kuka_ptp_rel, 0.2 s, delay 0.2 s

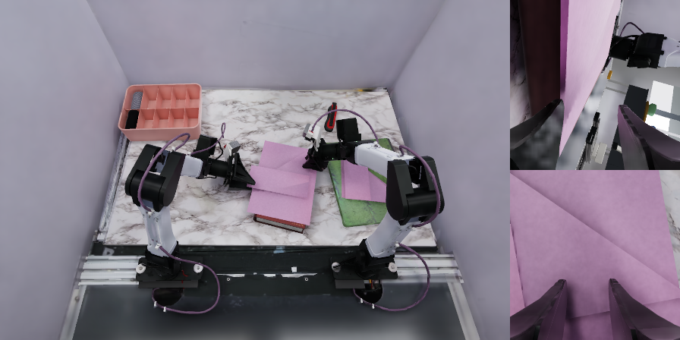R joints 9 99 56 -13 -45 -46, 359 -146 76, 28 76 -58, 93 -36 -2, 31. L joints -18 110 48 9 68 -43, 267 55 80, -5 -95 -31, 6 -31 95, 40. Camera -175 52 946, 49 -2 -87, -1 -100 1

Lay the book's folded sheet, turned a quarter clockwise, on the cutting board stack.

R: PTP_REL {A1 0.02, A2 -0.32, A3 -0.02, A4 0.08, A5 -0.01, A6 -0.05}
R: GRIP(30.2)
L: PTP_REL {A1 -2.08, A2 -0.08, A3 0.05, A4 3.51, A5 -1.67, A6 -4.04}
